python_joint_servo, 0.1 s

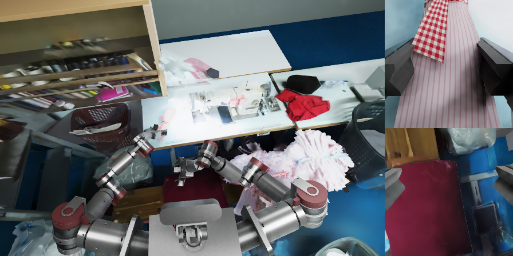R joints 157 -106 -119 -71 30 102 -23, 326 73 106, 23 40 -89, 97 -10 21, 81. L joints 33 91 -45 -43 -20 49 -29, 677 161 25, 61 -27 -74, -40 -92 1, 49. Camera -120 -11 1279, 53 -2 -85, -9 -100 -3
right.servo_j([2.737, -1.846, -2.080, -1.239, 0.515, 1.772, -0.406])
right.gripper.move(0.081)
left.servo_j([0.570, 1.581, -0.784, -0.757, -0.356, 0.859, -0.511])
left.gripper.move(0.049)

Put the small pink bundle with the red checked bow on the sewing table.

right.servo_j([2.735, -1.852, -2.085, -1.237, 0.514, 1.772, -0.405])
right.gripper.move(0.083)
left.servo_j([0.574, 1.582, -0.781, -0.752, -0.352, 0.852, -0.512])
left.gripper.move(0.008)
